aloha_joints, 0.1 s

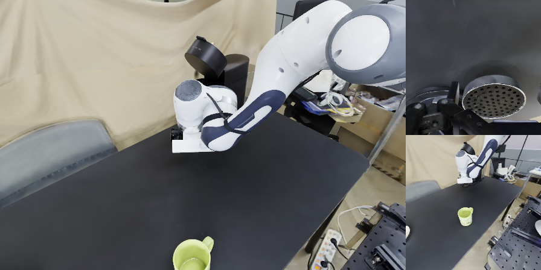R joints -16 53 21 -90 -65 148 85, 755 -1 51, 34 -25 -91, 58 81 0, 84. Camera 175 404 663, 61 -48 -63, -62 -78 0
[-0.275, 0.931, 0.358, -1.567, -1.140, 2.584, 1.481, 1.00]

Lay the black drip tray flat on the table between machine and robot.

[-0.274, 0.936, 0.358, -1.564, -1.133, 2.585, 1.479, 1.00]
